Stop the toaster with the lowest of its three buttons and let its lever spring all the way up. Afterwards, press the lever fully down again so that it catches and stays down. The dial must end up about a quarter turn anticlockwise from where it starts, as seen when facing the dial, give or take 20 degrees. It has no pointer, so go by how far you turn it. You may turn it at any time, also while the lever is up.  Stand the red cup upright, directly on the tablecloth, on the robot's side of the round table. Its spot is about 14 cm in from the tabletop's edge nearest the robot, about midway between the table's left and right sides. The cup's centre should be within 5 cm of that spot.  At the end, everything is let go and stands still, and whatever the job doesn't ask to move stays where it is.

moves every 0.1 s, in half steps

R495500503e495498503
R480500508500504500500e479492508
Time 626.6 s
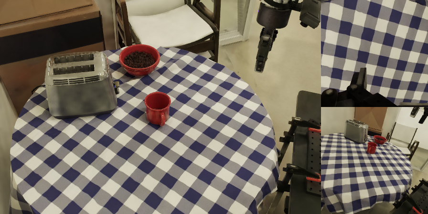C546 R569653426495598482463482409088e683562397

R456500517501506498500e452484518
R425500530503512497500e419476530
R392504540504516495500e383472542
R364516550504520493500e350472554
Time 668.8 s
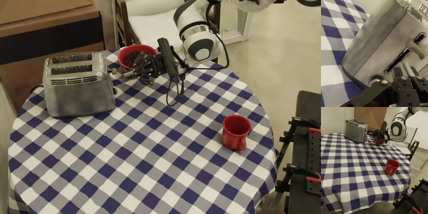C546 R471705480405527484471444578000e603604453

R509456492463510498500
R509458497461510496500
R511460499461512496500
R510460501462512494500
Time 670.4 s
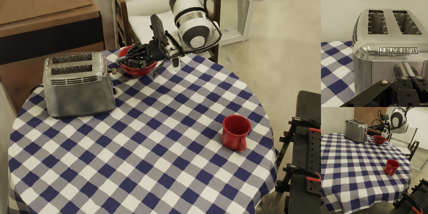C546 R465691480404526488487498599000e605599451

R472518501492502499500
R476520503
R478522503
R480526502
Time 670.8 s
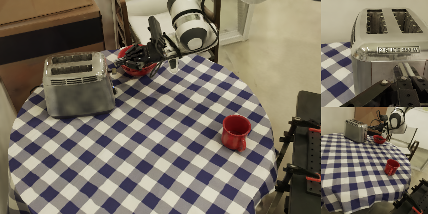C546 R463693480404525489488500599000e604601452

R483524501
R483520501
R485514501
R487510502
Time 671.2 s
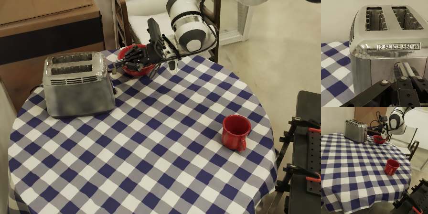C546 R463694480404525489488501599000e603603452

R487510500
R487510500
R490510499
R494510500
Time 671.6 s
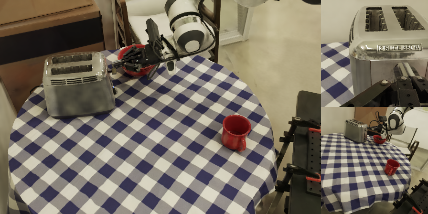C546 R461695480404525489488501599000e603604452

R497506501
hold
hold
hold
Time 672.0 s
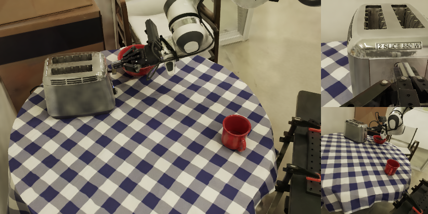C546 R461695480404525488488501599000e602604452

hold
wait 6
R502508501
R504518501
R502530501
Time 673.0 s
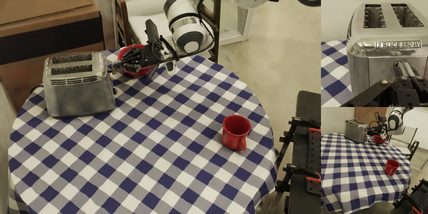C546 R461696481404526488488501599000e602605452

R502540501
R498546499
R495548503
R495554503
